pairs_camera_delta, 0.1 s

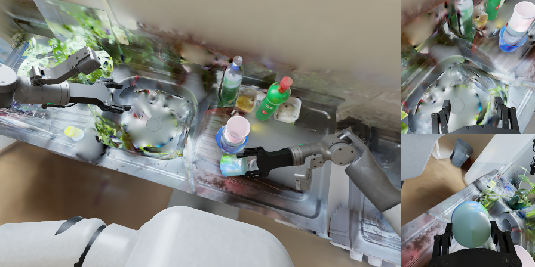R 127 95 581, -96 20 20, -25 -91 -32, 58. L -225 -107 560, 65 -7 76, 43 86 -28, 71. Camera 923, 0 -31 -95

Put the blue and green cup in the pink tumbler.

R: position x=-26 y=-92 z=-40 rotation rx=-2.0 ry=-17.3 rz=+15.1 grip=-41 | L: position x=+0 y=+0 z=+0 grip=+2
